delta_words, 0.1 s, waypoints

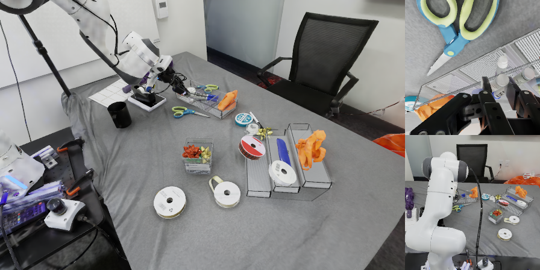R -119 520 873, 58 82 5, -11 2 99, 24. Camera 599, -5 68 73, 100 8 0

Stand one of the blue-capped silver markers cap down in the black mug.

R right 2 down 4 away 5 tipaway 1 ccw 1 close 1
